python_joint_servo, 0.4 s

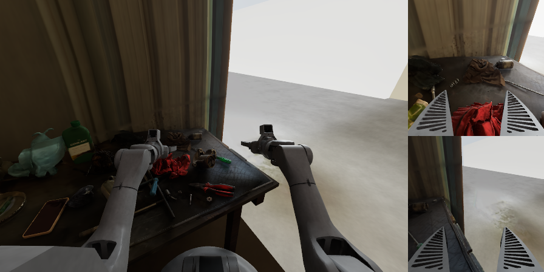R joints -68 1 1 -102 -1 -54 -1, 517 -240 143, 91 -2 -42, -3 -100 0, 119. L joints 69 0 -1 -101 0 54 1, 509 243 118, 89 3 -45, 3 -100 0, 119. Base. Camera -241 26 584, 89 0 -46, 0 -100 0
right.servo_j([-1.178, 0.010, 0.014, -1.788, -0.013, -0.947, -0.011])
right.gripper.move(0.119)
left.servo_j([1.198, -0.001, -0.013, -1.769, 0.000, 0.944, 0.018])
left.gripper.move(0.119)
base.move(0.000, 0.000, 0.000)

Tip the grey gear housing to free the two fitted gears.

right.servo_j([-1.188, -0.011, 0.012, -1.809, -0.008, -0.970, 0.025])
right.gripper.move(0.105)
left.servo_j([1.191, 0.008, -0.018, -1.778, -0.017, 0.972, -0.016])
left.gripper.move(0.078)
base.move(0.001, 0.000, 0.000)
